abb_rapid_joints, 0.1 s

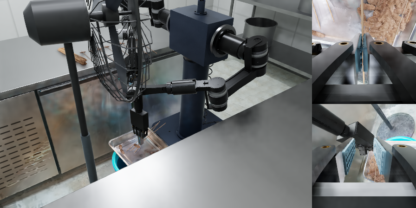R joints -9 29 -120 82 33 51, 417 -30 741, 40 68 -61, 31 -73 -61, 28. L joints 16 91 -43 103 -80 -61, 460 111 494, -1 3 -100, -26 97 3, 1. Camera 1024 1099 1522, -46 -69 -56, -83 56 0
T_ROB_R: MoveAbsJ [-9.2,29.0,-120.1,82.0,32.9,50.7], vmax, fine, tool0;
T_ROB_R: g_MoveTo 27.6;
T_ROB_L: MoveAbsJ [16.5,91.5,-43.1,102.7,-79.8,-60.8], vmax, fine, tool0;
T_ROB_L: g_MoveTo 1.2;

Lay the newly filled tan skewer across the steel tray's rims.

T_ROB_R: g_MoveTo 29.3;
T_ROB_L: MoveAbsJ [17.8,91.5,-42.8,104.3,-78.8,-58.9], vmax, fine, tool0;
T_ROB_L: g_MoveTo 0.0;
